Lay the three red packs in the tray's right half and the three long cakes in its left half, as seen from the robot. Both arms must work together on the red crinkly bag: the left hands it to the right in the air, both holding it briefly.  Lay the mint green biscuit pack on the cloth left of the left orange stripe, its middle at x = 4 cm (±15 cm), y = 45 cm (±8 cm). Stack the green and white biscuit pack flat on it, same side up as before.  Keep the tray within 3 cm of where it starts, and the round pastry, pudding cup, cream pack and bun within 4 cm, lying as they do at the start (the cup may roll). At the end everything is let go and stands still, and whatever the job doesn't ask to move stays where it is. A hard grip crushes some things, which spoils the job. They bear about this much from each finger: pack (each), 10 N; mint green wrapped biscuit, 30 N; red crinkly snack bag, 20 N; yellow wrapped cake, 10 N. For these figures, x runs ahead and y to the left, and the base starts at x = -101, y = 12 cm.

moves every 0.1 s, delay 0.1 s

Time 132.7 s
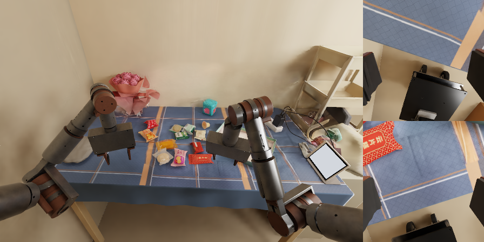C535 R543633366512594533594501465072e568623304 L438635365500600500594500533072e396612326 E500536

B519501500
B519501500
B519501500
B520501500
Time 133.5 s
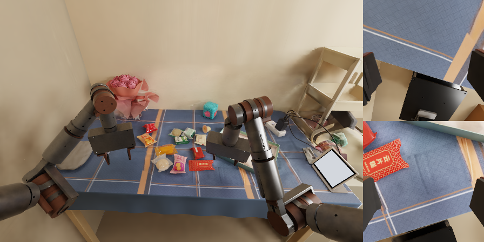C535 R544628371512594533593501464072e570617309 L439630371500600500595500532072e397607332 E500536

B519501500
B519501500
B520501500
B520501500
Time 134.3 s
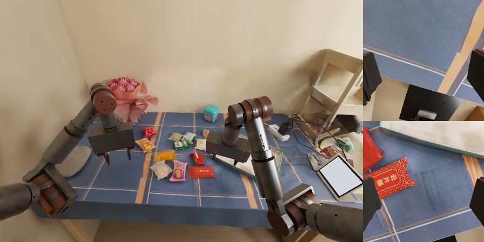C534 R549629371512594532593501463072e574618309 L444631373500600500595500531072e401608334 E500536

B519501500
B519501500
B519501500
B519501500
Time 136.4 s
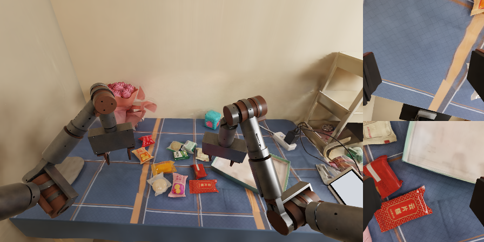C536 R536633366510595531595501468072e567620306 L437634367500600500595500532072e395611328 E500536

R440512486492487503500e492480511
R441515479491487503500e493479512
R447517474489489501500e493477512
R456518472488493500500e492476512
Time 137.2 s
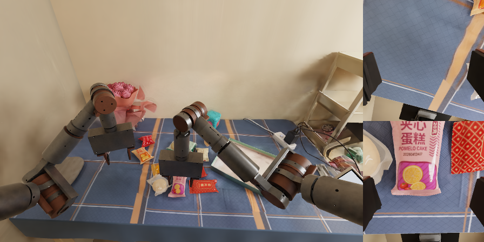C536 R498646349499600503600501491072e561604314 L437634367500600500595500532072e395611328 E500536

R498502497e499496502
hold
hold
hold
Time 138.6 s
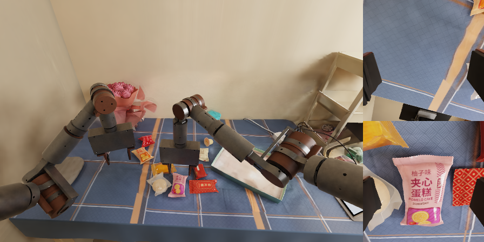C536 R498647363500600500599500490072e559590319 L437634367500600500595500532072e395611328 E500536

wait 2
R500504501500500500494
R500507502500500500494
R500511501
R500513500
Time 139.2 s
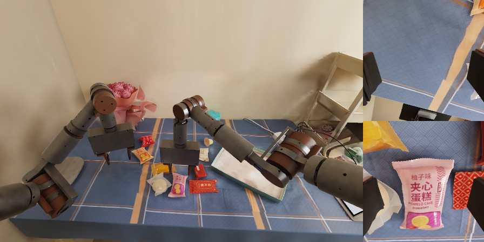C536 R498649364500600500599500490068e559590319 L437634367500600500595500532072e395611328 E500536

R500509499
R500509500
R500511500
R500511499
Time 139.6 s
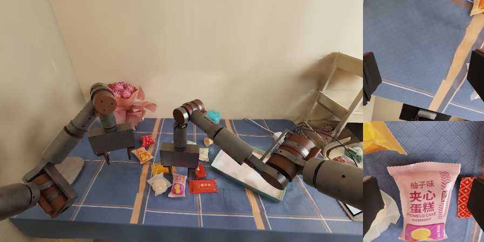C536 R497653364499600500599501490068e559592319 L437634367500600500595500532072e395611328 E500536

R500509499
R500506500e504498503
R500504500e504497503
R501501501501500500484
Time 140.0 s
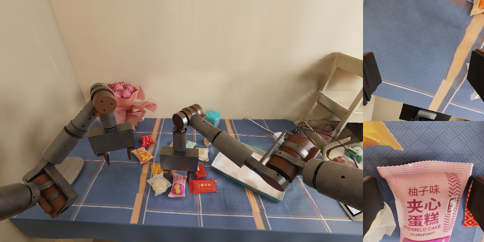C536 R497657363499600499600500490068e559593318 L437634367500600500595500532072e395611328 E500536

R501501500500500500484
R500500500500500500494
hold
hold
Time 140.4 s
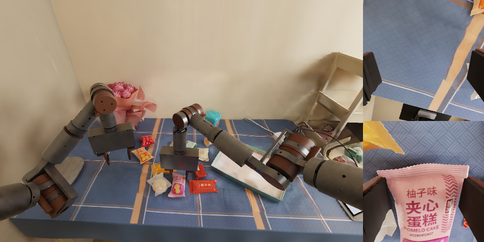C536 R497656364499600500600501490054e560592319 L437634367500600500595500532072e395611328 E500536

hold
R500496500
R500491500
R500487500
R500486501
R500486501
R500490500
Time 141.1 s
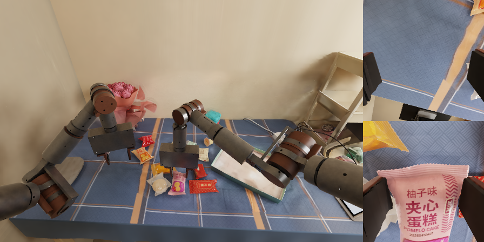C536 R497652364499600501600501491054e560591319 L437634367500600500595500532072e395611328 E500536

R500490500
R500487500
R499485501e501488505
R500490501e502489504
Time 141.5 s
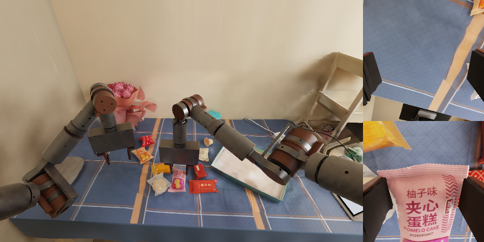C536 R497647364499600500600501490054e560589320 L437634367500600500595500532072e395611328 E500536

R501490501
R500487501
R499487501
R500493500
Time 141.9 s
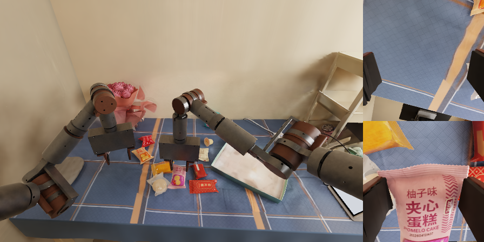C536 R497642364499600501600501490054e561585322 L437634367500600500595500532072e395611328 E500536

hold
hold
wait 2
R513502514500504500500e507500504
R550506548499513500500e526502514
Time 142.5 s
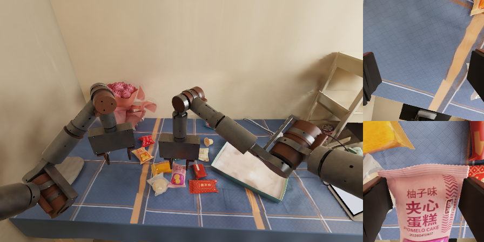C536 R498641365499600501599501489054e563584323 L437634367500600500595500532072e395611328 E500536

R599511582499522501500e551504524
R638512593500528501500e570505527
R590508552500518500500e544503515
R593507541499517499500e542500511
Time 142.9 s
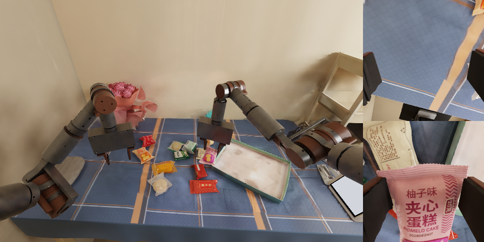C536 R539644394498600501592502460054e582585330 L437634367500600500595500532072e395611328 E500536

R616506544500520499500e551498511
R596504530500517499500e544499508
R540502510500506500500e518499503
R507500502
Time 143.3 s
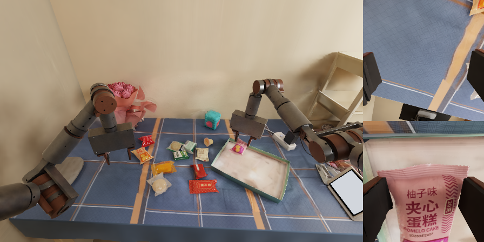C536 R576646407500600501581500441054e598585333 L437634367501600500595500532072e395611328 E500536

hold
hold
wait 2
R500505500
R499510501
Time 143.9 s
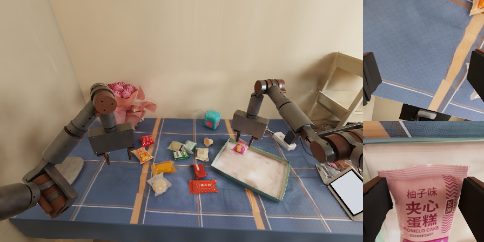C536 R576646407500600501581501441054e598585333 L437634367501600500595500532072e395611328 E500536

R500512501
R500512500
R500512499
R500512499
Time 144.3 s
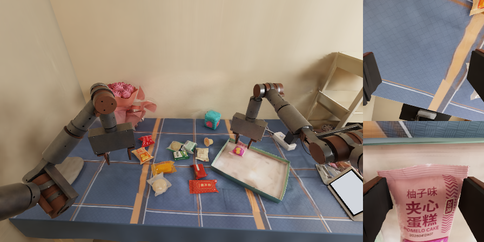C536 R576651407500600501581501441054e598586333 L437634367501600500595500532072e395611328 E500536

R500510500e497499500
R500508500
R500505500
R500504499
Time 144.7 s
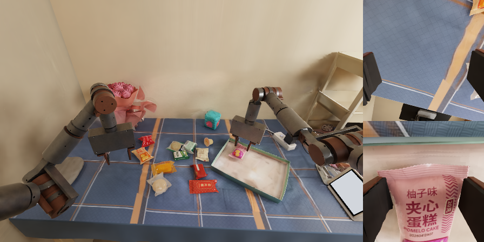C536 R576654407499600501581501441054e598587333 L437634367501600500595500532072e395611328 E500536

R500502499499500500515
R500501500499501500515e497497501
hold
hold
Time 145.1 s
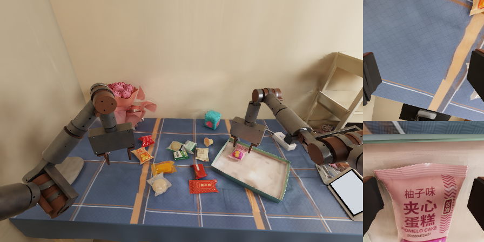C536 R576656407500600499580500441068e597587333 L437634367501600500595500532072e395611328 E500536

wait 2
R500497500
R500494500
R500491500
R499488500
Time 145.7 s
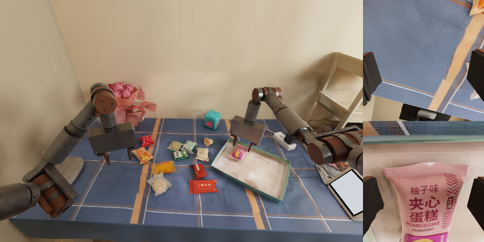C536 R576654407499600500581501441068e597587333 L437634367501600500595500532072e395611328 E500536

R499487501
R500487501
R500487500501500500492
R500488500501500500492
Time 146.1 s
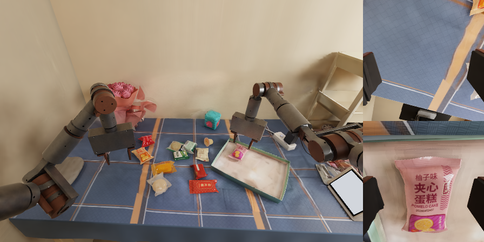C536 R575648407499600500581501441066e597585333 L437634367501600500595500532072e395611328 E500536

R501494501
hold
hold
hold
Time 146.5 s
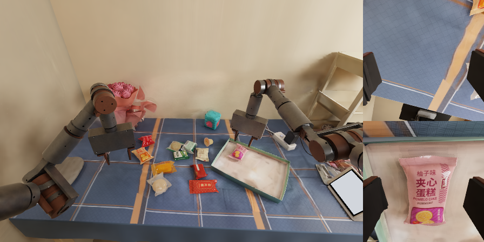C536 R575646407499600501581501441062e597585333 L437634367501600500595500532072e395611328 E500536

hold
R488501496500495499500e494501499
R456502484501483499500e484510495
R419504464501469499500e474521489
R397509439501459499500e468528484
R395511420500456500500e469529482
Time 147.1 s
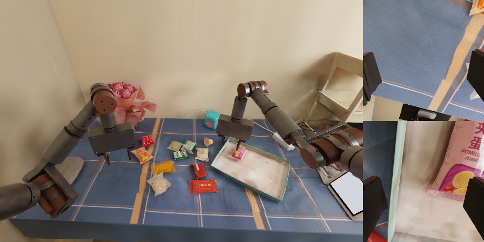C536 R552646397500600502595501470062e590590331 L437634367501600500595500532072e395611328 E500536

R415512418498460500500e473523483
R448508441498473500500e482514488
R480504476499489500500e492506495
R497501496
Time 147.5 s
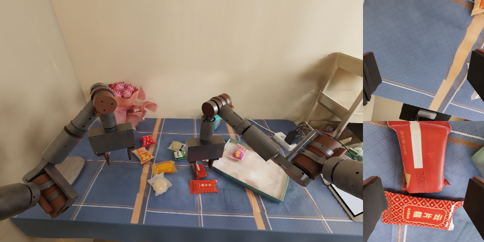C536 R521650371499600501598501518062e581598325 L437634367501600500595500532072e395611328 E500536

hold
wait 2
R500504502500502500493
R500508504500503500493
R500510503
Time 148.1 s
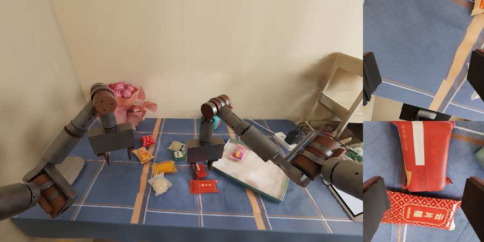C536 R521651371500600500599500517057e580599325 L437634367501600500595500532072e395611328 E500536

R500511501
R500511500
R500510499
R500508499
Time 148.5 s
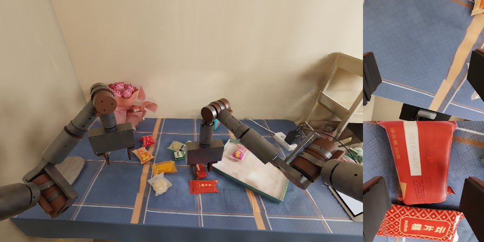C536 R521655371500600500599500516056e580600324 L437634367501600500595500532072e395611328 E500536

R501506500
R500505500
R500504500
R500502500500500500484
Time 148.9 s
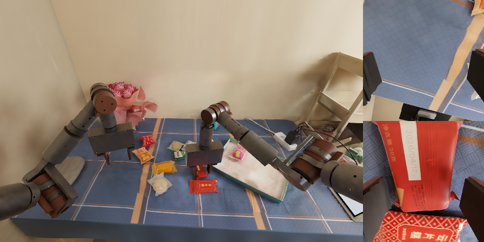C536 R521658371500600500599500515056e580601324 L437634367501600500595500532072e395611328 E500536

R500500500500500500484
R500500500500500500494
hold
hold
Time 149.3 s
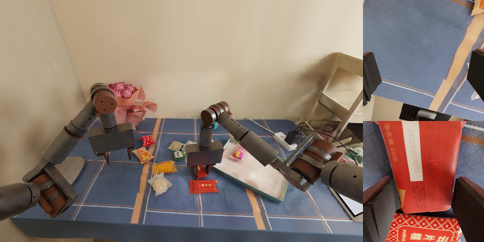C536 R521658371500600500599500516042e580601324 L437634367501600500595500532072e395611328 E500536

hold
R500496500
R500493500
R500489500
R500486500
R500489500
R500489501
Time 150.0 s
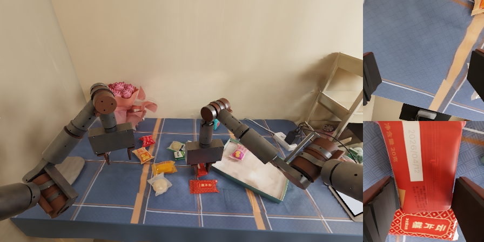C536 R521654371500600500599500516042e580600324 L437634367501600500595500532072e395611328 E500536

R500487501
R499488501
R499488500
R500487500
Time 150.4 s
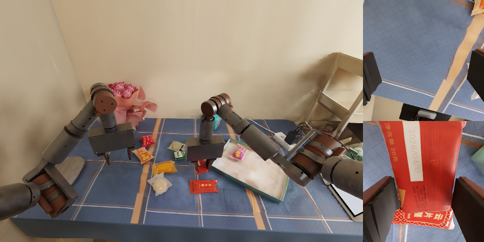C536 R521649371500600500599500516042e580597325 L437634367501600500595500532072e395611328 E500536

R500491501
R500497501
hold
hold
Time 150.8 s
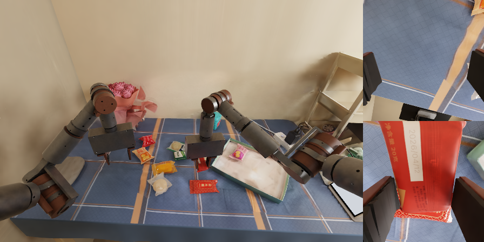C536 R521646371500600500599500516042e581596326 L437634367501600500595500532072e395611328 E500536

hold
R504500503501498500500e505500502
R518499512503494500500e519498506
R537498521505489500500e539496511
R555498527506484499500e557493513
R570498525505481498500e571489511
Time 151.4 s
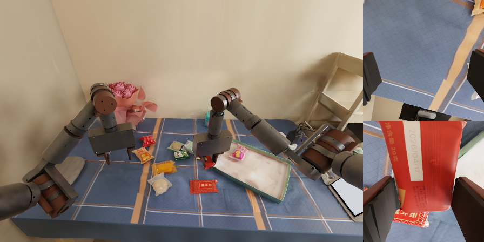C536 R532645376499600504596500529042e592595328 L437634367501600500595500532072e395611328 E500536

R581499518504478498500e581485505
R587501507502477497500e587481498
R589503494500478496500e586477490
R586504483497479497500e581475482
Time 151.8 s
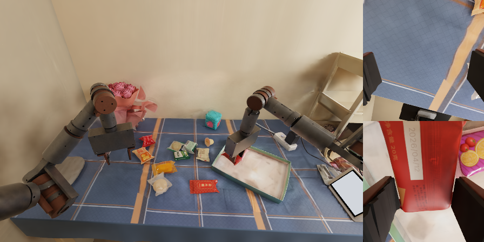C536 R564645380499600508580495560042e625588328 L437634367501600500595500532072e395611328 E500536

R578505474495481498500e572476477
R565504471495486499500e559479475
R548503474495490499500e543484478
R529501483497494500500e525490486
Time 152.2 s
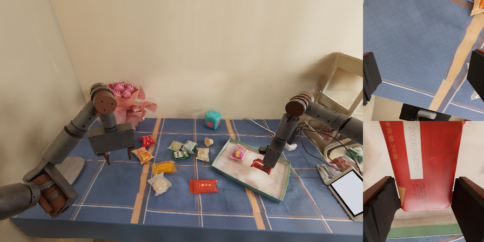C536 R593647369500600502562499578042e652579319 L438634367501600500595500532072e395611328 E500536

R511500494e510496494
R502501499
hold
hold
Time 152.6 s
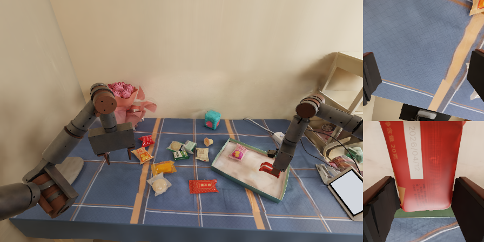C536 R598647366500600500559500581042e657577316 L437634367501600500595500532072e395611328 E500536

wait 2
R499505502
R498509503
R498512502
R500513500
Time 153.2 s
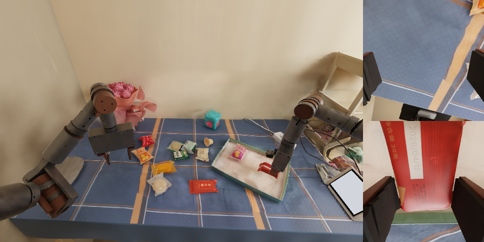C536 R597649367499600500559500581042e657578316 L437634367501600500595500532072e395611328 E500536

R500513499
R500512500
R500510500
R500508499
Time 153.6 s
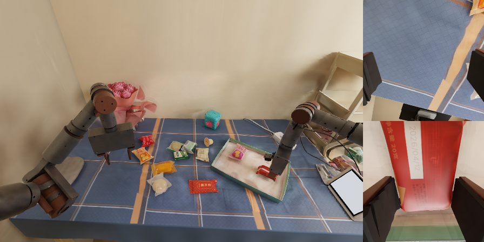C536 R597654367499600500559500581042e656580316 L437634367501600500595500532072e395611328 E500536

R501506499
R501504500
R500502500500500499511
R500501500500500499511
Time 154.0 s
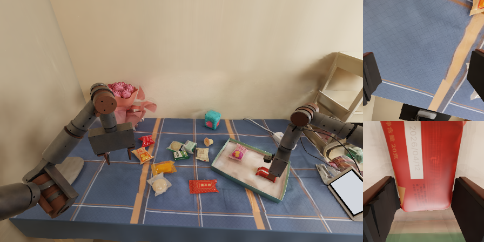C536 R597656367500600500559500581045e656581316 L437634367501600500595500532072e395611328 E500536

hold
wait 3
R500497500
R500493500
R500489501
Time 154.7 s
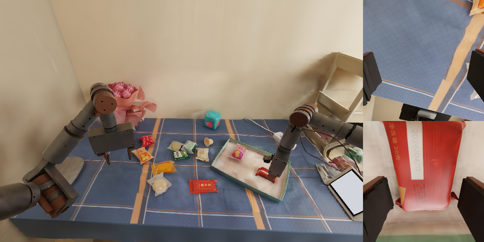C536 R597656367500600501559499581052e656581316 L437634367501600500595500532072e395611328 E500536

R500487500
R500491500
R500491501
R500488500
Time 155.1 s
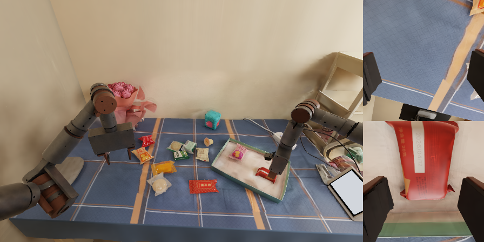C536 R597652367500600500558500581052e656579317 L437634367501600500595500532072e395611328 E500536

R500491501
R500491501500500500519
R500489500500500500519
R499492501500500501506
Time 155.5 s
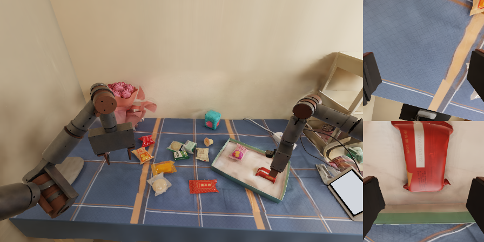C536 R597648367500600500558500581069e656578317 L437634367501600500595500532072e395611328 E500536

R499497500
R500500500
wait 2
R494501500500498500500e496501503
R478503502500495500500e484504510
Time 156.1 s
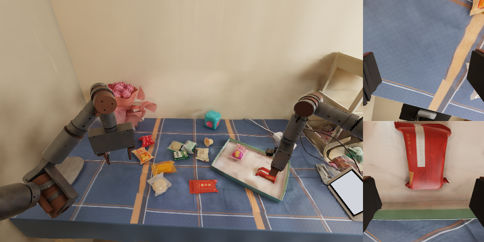C536 R597646367499600500558500581071e655577318 L437634367501600500595500532072e395611328 E500536

R457506503500490500500e468507518
R438507501500485501500e454509523
R424507497499482501500e442510524
R415507492499480500500e432509523
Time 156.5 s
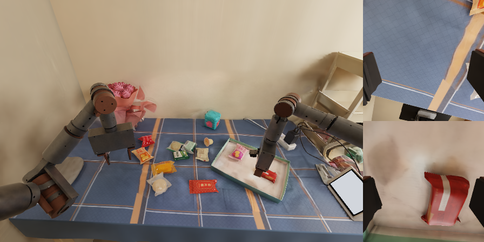C536 R577648368499600500544501590071e641580325 L437634367501600500595500532072e395611328 E500536

R410505486500479500500e427507518
R412503481501479500500e428505512
R420501477501481500500e432503506
R433500476500484500500e442501501
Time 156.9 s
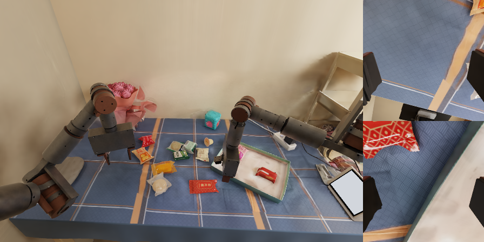C536 R541650363499600500516500599071e613582332 L437634367501600500595500532072e395611328 E500536

R449499479500487500500e455500499
R469499486501492500500e473500498
R488500494e489500499
R498500499
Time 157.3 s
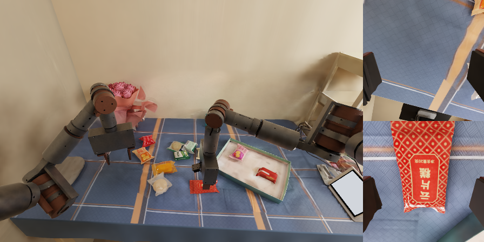C536 R522650356499600500499500600071e597583332 L437634367501600500595500532072e395611328 E500536

hold
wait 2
R500505500499501499500
R501511499
R501514498
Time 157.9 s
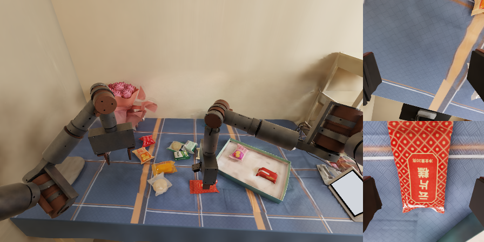C536 R523651357500600500501500600071e596583332 L437634367501600500595500532072e395611328 E500536

R501514499
R500514500
R500513500
R500510499
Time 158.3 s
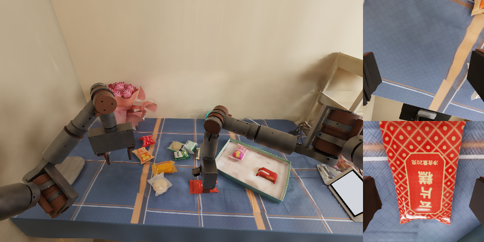C536 R523657356501600500501500600072e596586332 L437634367501600500595500532072e395611328 E500536

R500508499
R500506500
R500505500
R500503500500500500483
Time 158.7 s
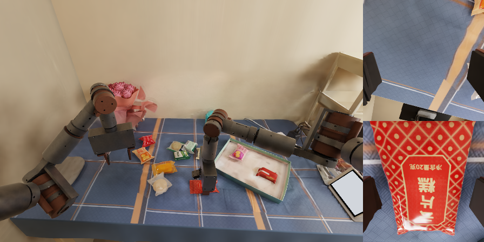C536 R523660356501600500501500600072e596587331 L437634367501600500595500532072e395611328 E500536

R500501500500500500483
R500500500500500500494
hold
hold
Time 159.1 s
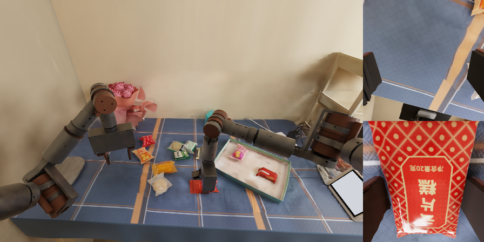C536 R523660356501600500501500600057e596587331 L437634367501600500595500532072e395611328 E500536

hold
R500496500
R500493500
R500489500
R500486500
R500489501
R500489501
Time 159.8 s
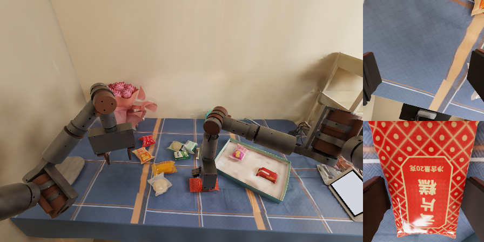C536 R523656356501600500500500600057e596585332 L437634367501600500595500532072e395611328 E500536

R500487500
R499488500
R499488501
R500487501
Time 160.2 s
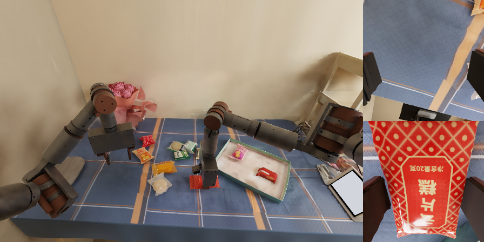C536 R523651356501600500500500600057e596583332 L437634367501600500595500532072e395611328 E500536

R500491500
R500497500
hold
hold
